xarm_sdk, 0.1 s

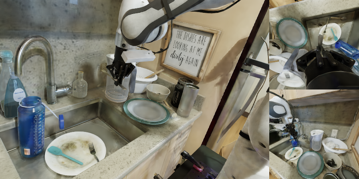R 536 43 375, 12 -6 -99, 14 99 -4, 14. Camera 40 518 661, 58 -70 -41, -71 -69 17
arm.set_servo_cartesian([535.8, 42.8, 375.0, -177.5, 7.4, 172.4])
arm.set_gripper_position(136)

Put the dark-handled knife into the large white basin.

arm.set_servo_cartesian([540.6, -21.0, 444.4, -179.2, 9.8, 170.6])
arm.set_gripper_position(3)
